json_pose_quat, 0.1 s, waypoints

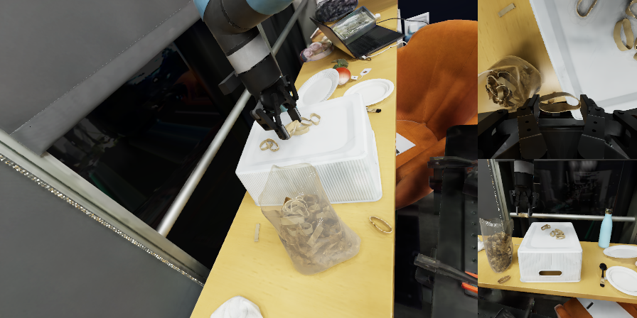R 592 26 283, -15 6 -99, -4 -100 -5, 50. Camera 303 371 583, 69 -44 -57, -72 -51 -48
{"arm": {"position": [0.592, 0.026, 0.283], "rotation": [0.029, -0.997, 0.016, 0.076], "gripper": 0.050}}

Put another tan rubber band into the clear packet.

{"arm": {"position": [0.582, 0.123, 0.347], "rotation": [0.044, -0.981, -0.146, 0.118], "gripper": 0.036}}
